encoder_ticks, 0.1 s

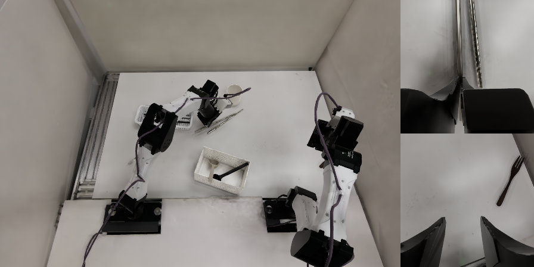R joints -26 42 47 -45 -4 -2, 205 -385 212, 69 -27 -67, -37 -93 0, 44. L joints -34 133 105 -43 14 24, 394 5 27, 13 -37 -92, -87 -49 7, 5. Camera -173 53 951, 49 -1 -87, -2 -100 0
1753,2529,2585,1539,2007,2025,44,1662,3564,3247,1557,2210,2319,5

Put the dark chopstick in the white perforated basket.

1753,2529,2585,1539,2007,2025,45,1663,3530,3313,1496,2210,2320,0
